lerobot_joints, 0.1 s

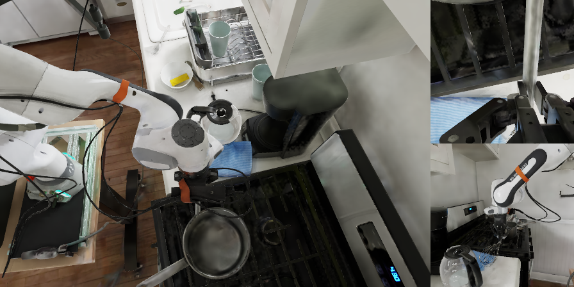R joints -21 1 7 -131 -1 134 -99, 504 -126 98, 0 -1 -100, -100 7 0, 15. Camera 536 -408 958, 4 44 -90, 99 -10 0
{"j1.pos": -21.0, "j2.pos": 0.9, "j3.pos": 7.1, "j4.pos": -130.9, "j5.pos": -1.0, "j6.pos": 133.6, "j7.pos": -98.7, "grip.pos": 17}

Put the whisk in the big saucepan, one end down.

{"j1.pos": -20.9, "j2.pos": 0.8, "j3.pos": 7.0, "j4.pos": -130.8, "j5.pos": -0.2, "j6.pos": 133.1, "j7.pos": -98.9, "grip.pos": 0}
